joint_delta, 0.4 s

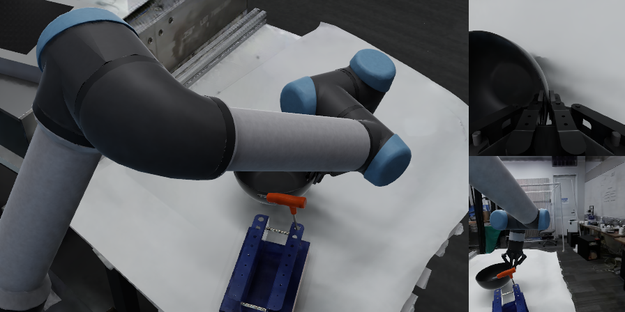R joints -195 -58 88 -110 -80 -42, 648 9 89, -12 22 -97, 43 -87 -25, 5. Camera -60 -436 999, 50 47 -72, 68 -73 0

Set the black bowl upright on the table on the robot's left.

R604462564452516604495
